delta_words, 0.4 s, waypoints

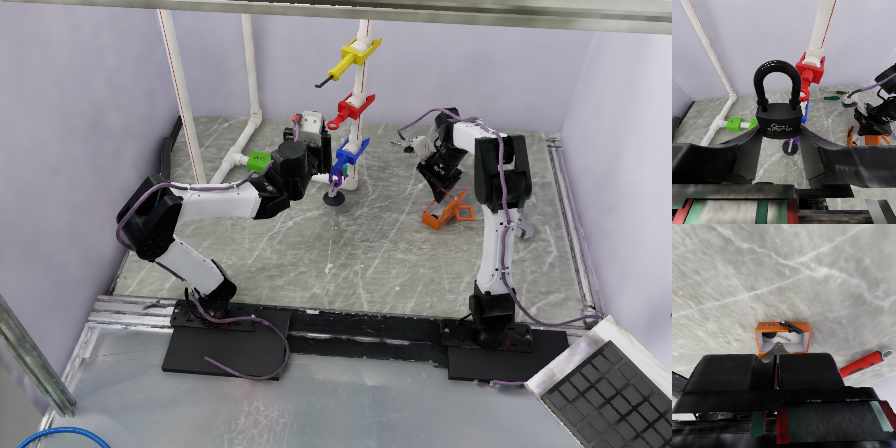R 254 1096 1096, -26 94 22, 65 0 76, 0. L -52 895 1068, 24 0 97, 97 0 -24, 53. Camera 1165, -1 74 68, 100 1 0

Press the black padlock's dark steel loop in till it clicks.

R up 4 tipaway 1 L left 1 tipaway 0 close 42
